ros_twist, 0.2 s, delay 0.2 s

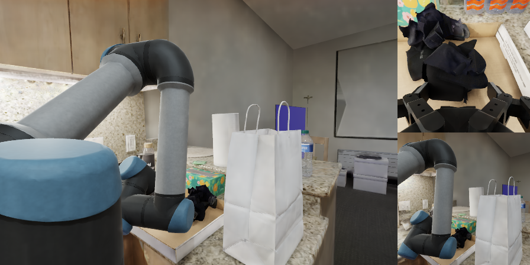R 427 252 44, 71 -6 -71, -9 -100 0, 85. Camera -49 -235 386, 75 66 -8, 66 -75 -2

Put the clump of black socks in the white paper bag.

twist: {linear: {x: 0.004, y: 0.000, z: -0.002}, angular: {x: 0.00, y: 0.00, z: 0.00}}
gripper: {position: 0.085}
